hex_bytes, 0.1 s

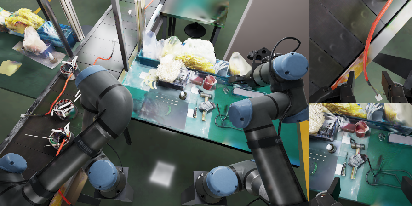R 388 636 499, 3 87 49, 100 0 -6, 87. L -506 875 107, 8 97 23, 89 -17 42, 42. Camera 1069, 1 85 53, 100 -1 0

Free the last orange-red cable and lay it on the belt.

80080080080080080001A7F58018DB7FC802808856
